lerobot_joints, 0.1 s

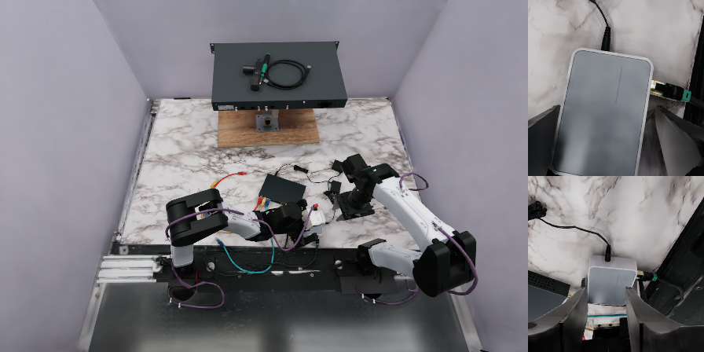R joints 18 65 49 -72 2 98, 152 -221 101, 2 -3 -100, -98 -19 -1, 35. L joints -73 106 43 31 3 4, 130 -120 21, 20 -82 -54, -98 -21 -4, 87. Camera -171 38 933, 49 -1 -87, -1 -100 0
{"right_j1.pos": 18.5, "right_j2.pos": 64.9, "right_j3.pos": 48.5, "right_j4.pos": -72.4, "right_j5.pos": 2.3, "right_j6.pos": 97.8, "right_grip.pos": 39, "left_j1.pos": -72.7, "left_j2.pos": 105.7, "left_j3.pos": 43.1, "left_j4.pos": 30.8, "left_j5.pos": 3.1, "left_j6.pos": 4.3, "left_grip.pos": 97}

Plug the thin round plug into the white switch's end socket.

{"right_j1.pos": 17.0, "right_j2.pos": 64.1, "right_j3.pos": 48.7, "right_j4.pos": -74.1, "right_j5.pos": 6.3, "right_j6.pos": 96.9, "right_grip.pos": 40, "left_j1.pos": -72.4, "left_j2.pos": 104.7, "left_j3.pos": 43.0, "left_j4.pos": 30.4, "left_j5.pos": 2.8, "left_j6.pos": 6.5, "left_grip.pos": 97}
